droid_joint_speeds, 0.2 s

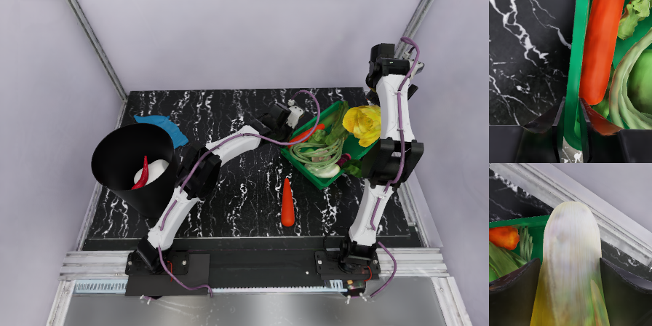R joints -8 122 132 -73 38 37, 447 -457 239, 27 -66 -70, -84 -52 17, 64. L joints -44 141 119 -22 2 0, 449 -136 60, 50 -53 -68, -71 -70 2, 16. Camera -183 8 936, 52 1 -86, 0 -100 -2

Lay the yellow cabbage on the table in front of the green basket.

[-0.07, -0.69, -1.06, 0.28, -0.05, -0.01, 0.72, 0.00, 0.00, 0.00, 0.00, 0.00, 0.00, 1.00]
